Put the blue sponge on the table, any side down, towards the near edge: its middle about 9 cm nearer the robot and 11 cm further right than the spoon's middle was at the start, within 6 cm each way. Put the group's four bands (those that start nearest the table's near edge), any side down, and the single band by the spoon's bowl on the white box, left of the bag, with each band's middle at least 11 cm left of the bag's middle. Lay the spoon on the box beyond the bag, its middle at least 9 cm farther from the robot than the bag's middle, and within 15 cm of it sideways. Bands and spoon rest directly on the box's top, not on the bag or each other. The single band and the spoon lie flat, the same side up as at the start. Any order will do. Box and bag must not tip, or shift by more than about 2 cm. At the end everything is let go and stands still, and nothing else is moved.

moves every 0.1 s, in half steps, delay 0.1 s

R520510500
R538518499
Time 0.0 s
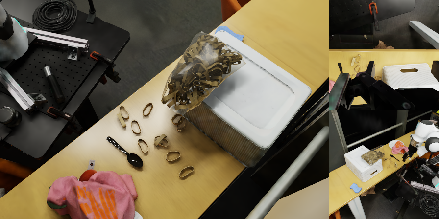C563 R448641417523597499564486575089e318558440

R566530499
R587540497
R591540497
R601540496
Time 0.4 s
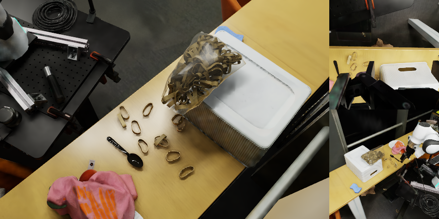C563 R455645417524597498563486576089e325554439

R607540495
R607540495
R611542493
R613544493
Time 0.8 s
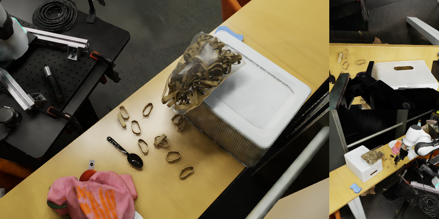C563 R467651417524597498563486576089e341547435

R611542493
R613544497
R615544497
R612542499
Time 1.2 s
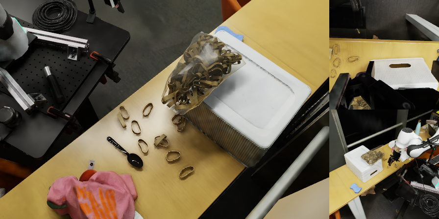C563 R480657416523597498563487576089e358545429

R612544503
R614544507
R612544509
R611544513
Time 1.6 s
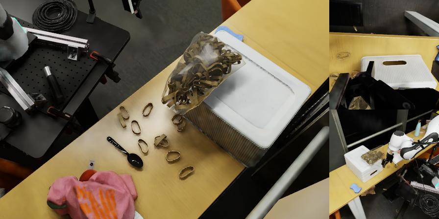C563 R492663417522597497563488576089e373546422

R613546517
R611544519
R610546527502500498500
R610546535
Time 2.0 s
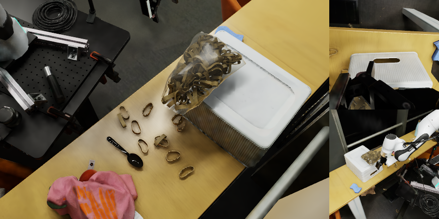C563 R505669419522598497563488576089e387550415

R605546539500498498500
R601546542498498498500
R599546544
R593544546496500500500
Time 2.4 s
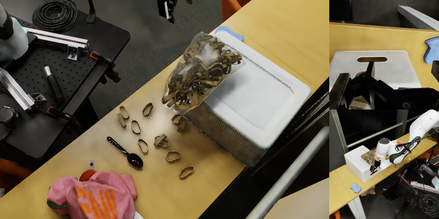C563 R517675426523597497561487578089e399556411

R590544547494500500500
R590544547494500502500
R586544547494500502500
R589546545492500499500
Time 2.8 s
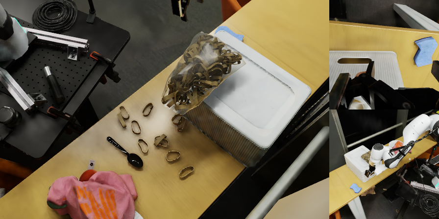C563 R527681435523597497560488580089e410564411

R591550541492500499500
R589552537492500499500
R592556533492500499500
R594560530492498499500
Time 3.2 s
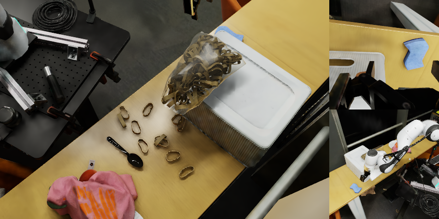C563 R536688442524597495558490581089e420573414

R592560525492500499500
R593566522492500499500
R595570516490498497500
R589566511490498497500
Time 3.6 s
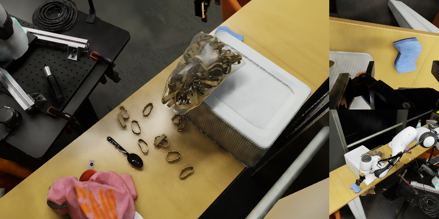C563 R546697446524597493556492582089e428584418

R586568507490498497500
R578564502492498497500
R570556500492496497500
R560550497492496497500
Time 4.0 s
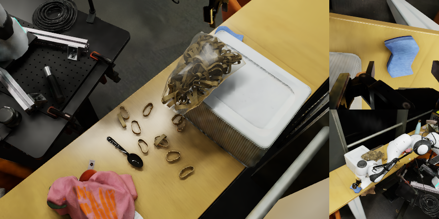C563 R554707448524597492556493583089e434597421

R553540494492496497500
R545532494492498499500
R539526493492498499500
R533518495492498497500
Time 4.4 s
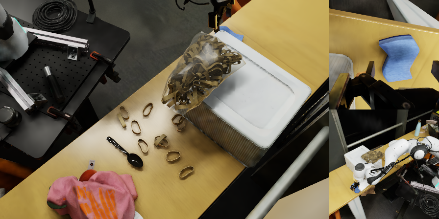C563 R558713448524597491555494583089e437605423

R529516494494498498500
R525516492494498498500
R523516490494498498500
R521518490492498499500
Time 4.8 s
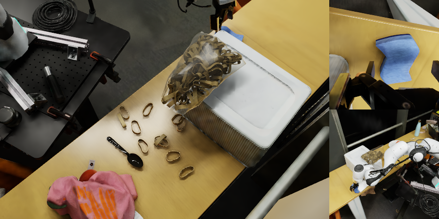C563 R560715448524597491555494583089e438609424

R519512491492498499500
R519506493494498498500
R516502495494498498500
R515498493494498498500
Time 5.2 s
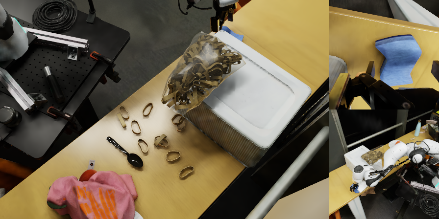C563 R561717448524597490555495583089e438611424

R515498493494498498500
R515498493494498498500
R512500495
R508500497
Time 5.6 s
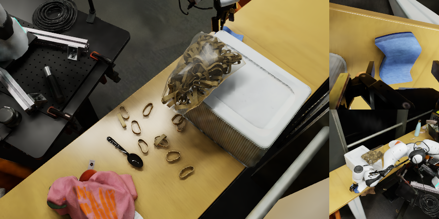C563 R562717447525596489554495584089e438612425

R504502498
hold
hold
hold
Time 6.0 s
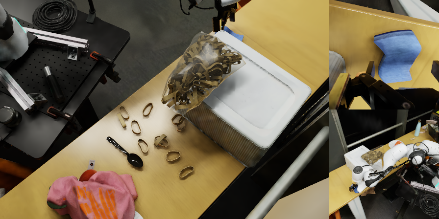C563 R563717447525596488554496584089e438614425

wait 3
R502510496
R505520492
R507520493
R509524493
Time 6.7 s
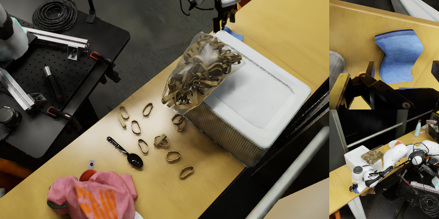C563 R563719446525596488554497584089e438615425

R508524495
R510522497
R508520499
R508520501
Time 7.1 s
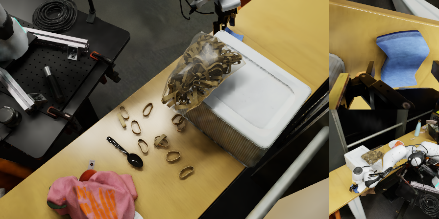C563 R563722445525596488554497584089e439618425

R504520500
R504518500
R504512502
R506506502
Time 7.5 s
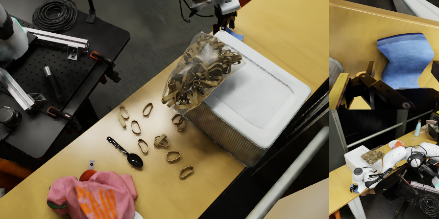C563 R563725445525596487554497584089e439620425

R506502502
R504500502
R504500502
R504500504
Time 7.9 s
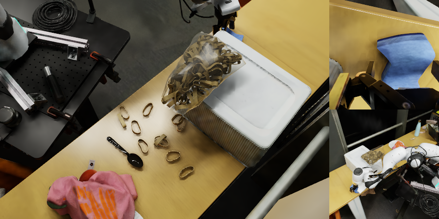C563 R564725445525596487554497584089e439621426

R504500504502500500460
R502502504502500500460
R502502502502500500460
R500502502502500500460
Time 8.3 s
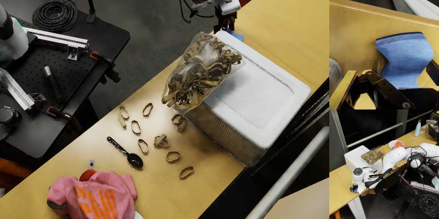C563 R564725445525596487554497584067e439621426

R500502502502500500460
R498502502502500500460
R498502502502500500460
R498502502500500500460
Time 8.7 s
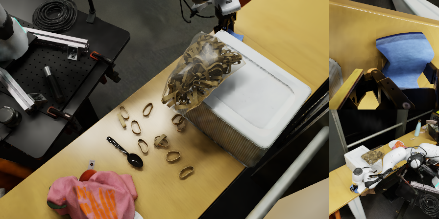C563 R564725445525596488554496584064e439621426

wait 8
R498478502
R494456504
R494416500
R491380493
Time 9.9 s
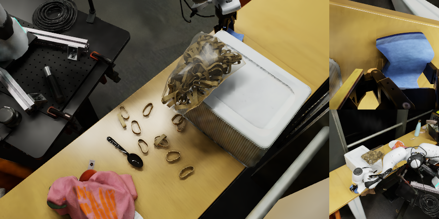C563 R565722446526596488553496584064e439619426

R489352483
R484340473
R479340462499500508490
R475344458499500510490
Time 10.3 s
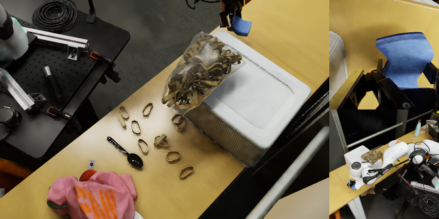C563 R568701444529595488554494584064e437608425

R458354448499500510490
R442364443499498508490
R421376433499498508490
R401382428499498510490
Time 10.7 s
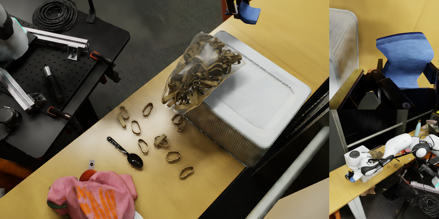C563 R567681437529595489555493583064e433594421

R384390422499502510490
R372396421497504508490
R392428447497504508490
R386434449498512506490
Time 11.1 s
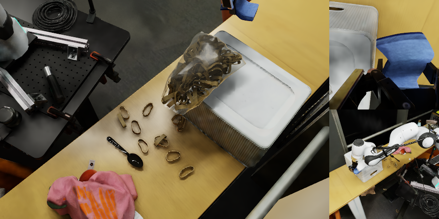C563 R557666425526596488558495582064e424578415

R382436446500522504490
R384438443500528504490
R387436439498532502490
R390440441498530502490
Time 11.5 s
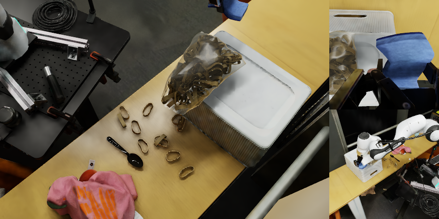C563 R545658418524596486566495575064e414567413

R390446443498530502490
R390452443498530504490
R390454443498530504490
R388460441498530504490
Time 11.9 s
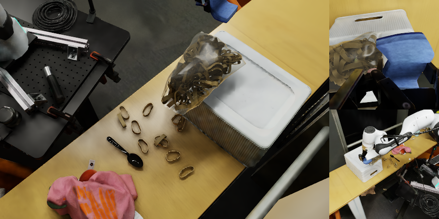C563 R535651409522596483576494564064e404559413

R386464441498530504490
R386468441496530504490
R384476441496530506490
R384482441498530506490
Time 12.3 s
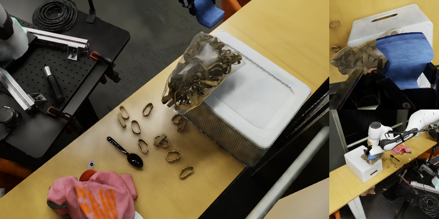C563 R524646400520596480585494553064e395553413

R386486443498530506490
R386494441498530504490
R386500441498530504490
R390504443498530504490
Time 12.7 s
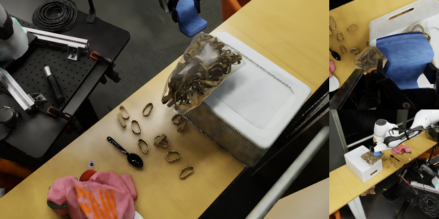C563 R511645391515596477591495540064e387549414

R392512443498530504490
R396518445498530502490
R400522446498530502490
R404528448498530500490
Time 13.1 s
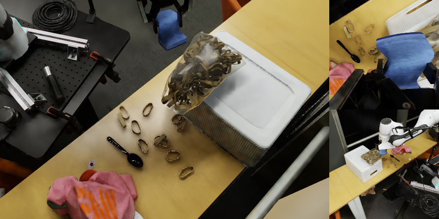C563 R499648382510596476596496526064e380547414

R408532446496530500490
R410536449496528500490
R412540447496528500490
R414544447494528500490
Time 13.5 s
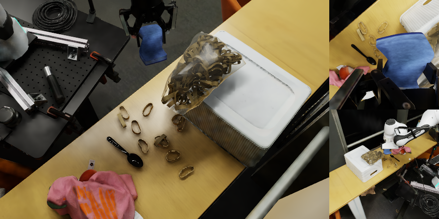C563 R489654374506597476599496511064e376546414

R416544447494526500490
R418548447492526501490
R418550447492526501490
R422552448492526501490
